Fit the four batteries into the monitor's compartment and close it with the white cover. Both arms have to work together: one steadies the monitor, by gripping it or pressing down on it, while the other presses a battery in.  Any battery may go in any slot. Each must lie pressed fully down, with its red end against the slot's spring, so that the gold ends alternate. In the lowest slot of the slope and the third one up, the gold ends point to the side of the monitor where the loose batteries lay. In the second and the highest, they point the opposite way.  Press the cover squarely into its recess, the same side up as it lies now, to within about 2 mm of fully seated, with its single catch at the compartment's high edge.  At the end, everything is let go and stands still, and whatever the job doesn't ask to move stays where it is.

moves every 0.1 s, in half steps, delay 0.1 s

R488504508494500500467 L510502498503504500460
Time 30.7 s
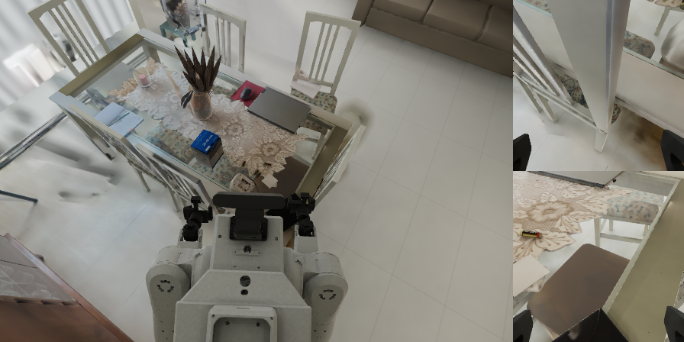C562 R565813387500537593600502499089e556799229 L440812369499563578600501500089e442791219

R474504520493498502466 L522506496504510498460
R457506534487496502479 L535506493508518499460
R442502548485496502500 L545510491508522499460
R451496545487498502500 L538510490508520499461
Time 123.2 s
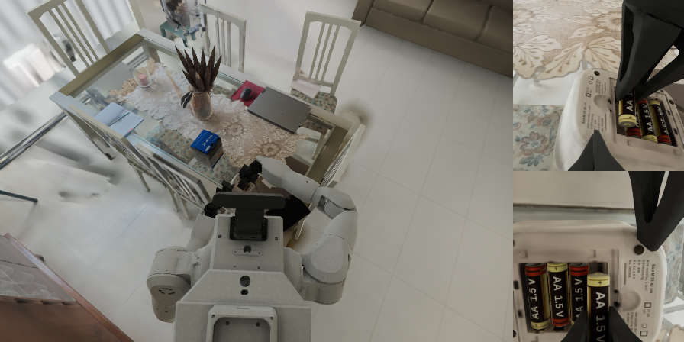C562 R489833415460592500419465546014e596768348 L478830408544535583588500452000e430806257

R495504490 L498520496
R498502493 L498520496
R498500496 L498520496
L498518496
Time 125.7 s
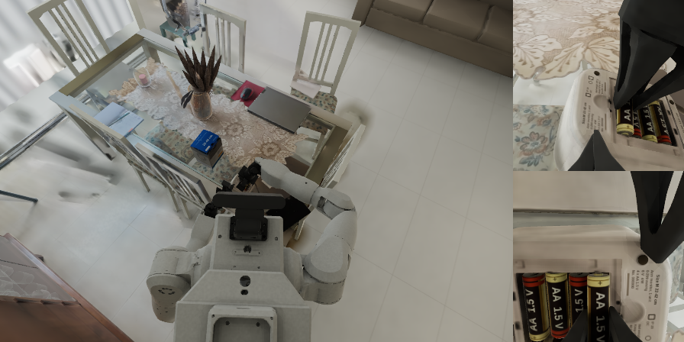C562 R488835414460592501419465547014e595769348 L478830408544535583588500452000e430806257

L498518496
L498518496
L498520496
L498520496
R500500500500500500514 L498520496
R500500500500500500505 L498518496
L498518496
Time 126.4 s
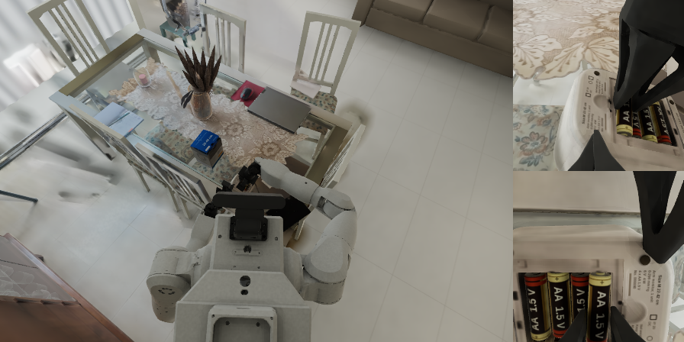C562 R488835414461592501419465547019e595769348 L478830408544535583588500452000e430806257

L498520496
L498520496
L498520496
L498518496
R506484502 L498518496
R510468504500502500500 L498520496
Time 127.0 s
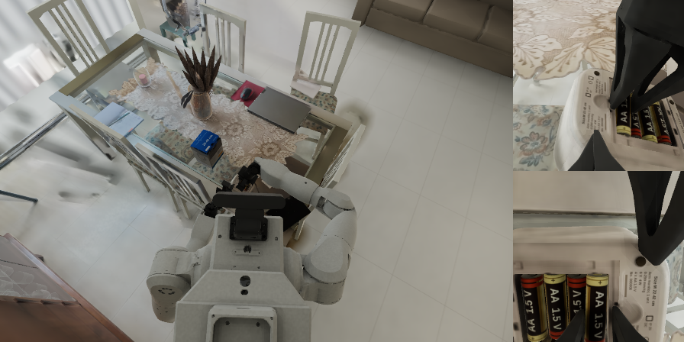C562 R488835413460592500419465546019e595768348 L478830408544535583588500452000e430806257

R510472506 L498520496
R517484514 L498520496
R518490519 L498518496
R515496513 L498518496
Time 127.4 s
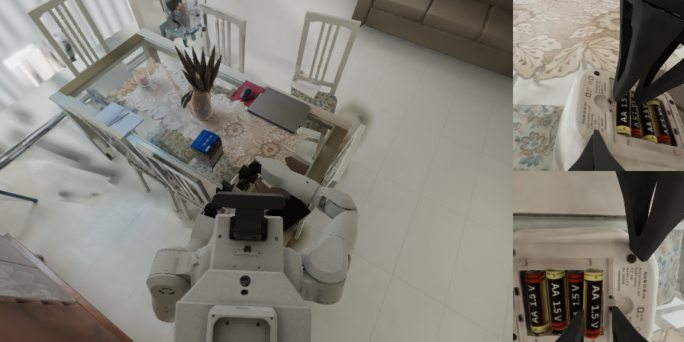C562 R488831413460592500419465547019e596768348 L478830408544535583588500452000e430806257

R509498508 L498520496
R506496505 L498520496
R505496504 L497520495
R503496503 L498518496
R503496503 L498520496
R505496504 L498520496
R503498503 L498520496
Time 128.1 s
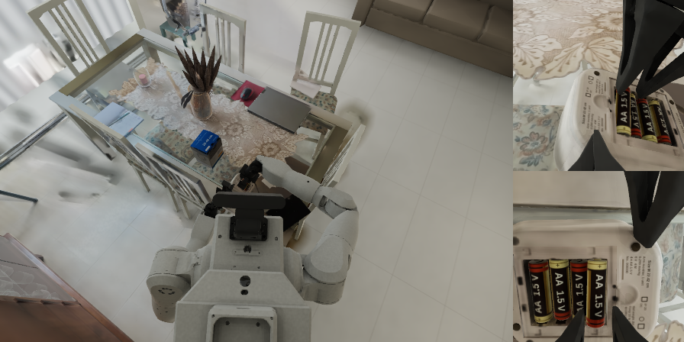C562 R490831415460592500419465547019e597767348 L478830408544535583588500452000e430806257

L498518496
L498520496
L498520496
L497520495
L497518497
L498520496
R495510496500500500488 L498520496
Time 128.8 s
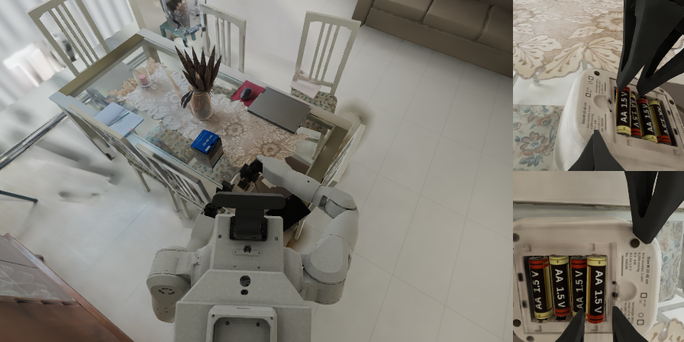C562 R490831415460592500419465547019e597767348 L478830408544535583588500452000e430806257

R491518492500500500488 L498518496
R488520489 L498520496
R490520494500500500505 L498520496
R489520491499498502505 L497518495
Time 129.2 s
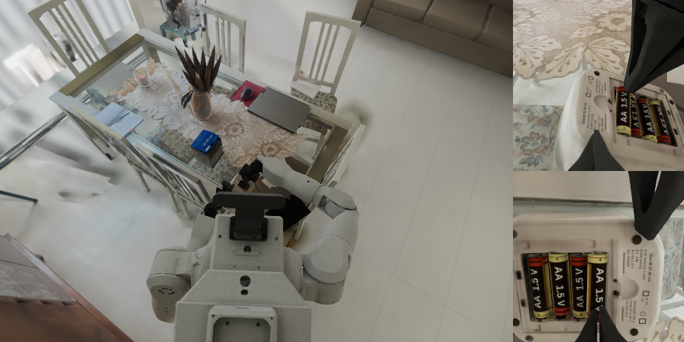C562 R490832415460592501419465547002e597767348 L478830408544535583588500452000e430806257

R492518493500498500505 L498518496
R492520493 L498520496
R491524492 L498520496
R492526491 L498520496
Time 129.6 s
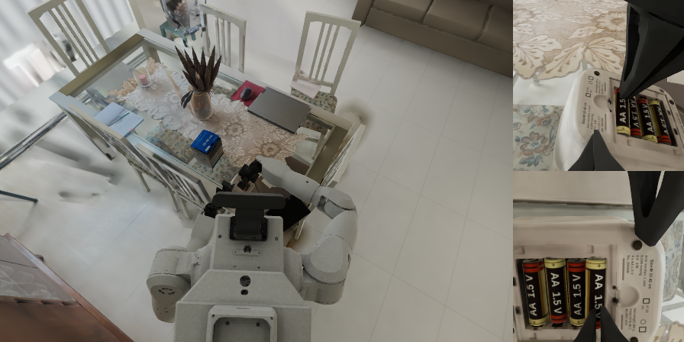C562 R489833416460592501419464547003e596768348 L478830408544535583588500452000e430806257

R494526489 L498518496
R496522486 L498520496
R499518486 L498520496
R499518486 L498518496
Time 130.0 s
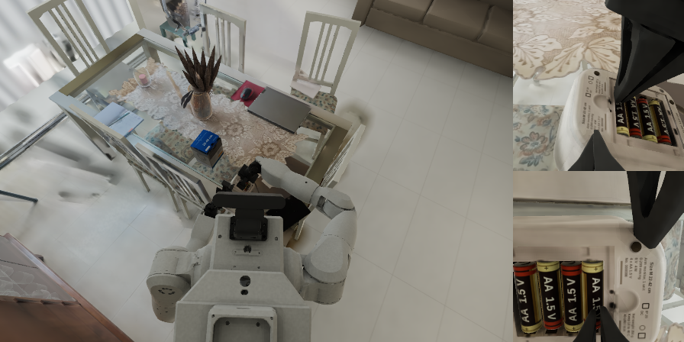C562 R488834416460591502420463547003e596768348 L478830408544535583588500452000e430806257

R499518486 L498518496
R499516486 L498520496
R498516487 L498520496
R498516487 L497520495
R498516487 L498518496
R498516487 L498520496
R498514487 L498520496
R498514487 L498518496
R499514489 L498518496
R498514487 L497520495
R498516487 L498520496
R499514489 L498518496
R498514487 L498520496
R504500490 L498520496
R508486494498502499500 L498520496
R519474493496506499500 L498518496
R524458500496512502500 L497518495
R534468506497524500500 L498520496
R537478509496532502500 L498520496
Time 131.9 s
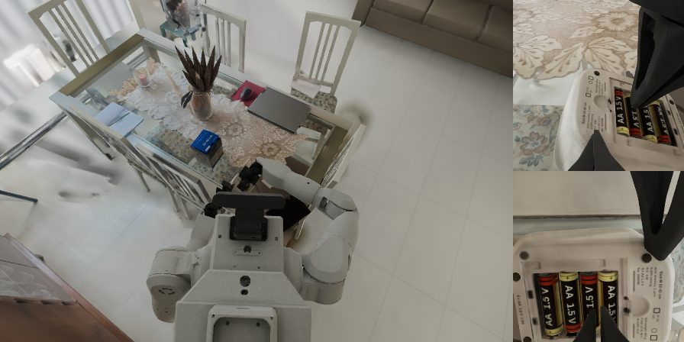C562 R491832413461592500422467552003e598768347 L478830408544535583588500452000e430806257

R539490504492534501500 L498518496
R540496500490536499500 L497518497
R540494503493536499500 L498520496
R537490503493536502500 L498520496
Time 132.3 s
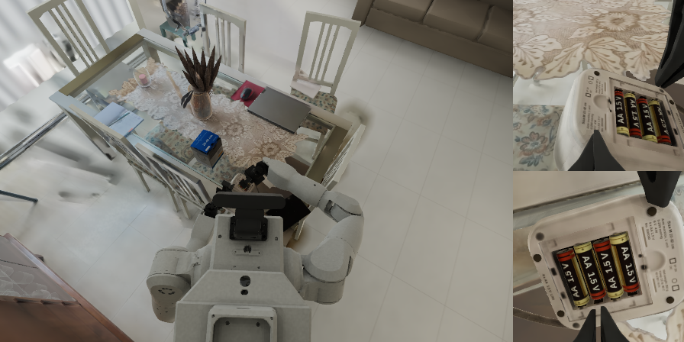C562 R499831412462593505439471573003e604769342 L478830408544535583588500452000e430806257

R539488507493538502500 L498518496
R542490507493538499500 L498520496
R539492504493536499500 L498520496
R536490507493536502500e516514472 L498520496
